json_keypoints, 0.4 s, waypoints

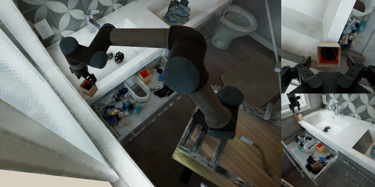R 583 473 118, 0 0 -100, -93 -37 0, 85. Camera 4 596 983, 33 -31 -89, -65 -76 2
{"arm": {"points": [583.5, 472.7, 237.5, 631.6, 492.1, 117.3, 534.4, 452.9, 117.8]}}

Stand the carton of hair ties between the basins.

{"arm": {"points": [582.2, 473.0, 189.3, 631.0, 491.2, 69.1, 532.6, 454.6, 69.4]}}
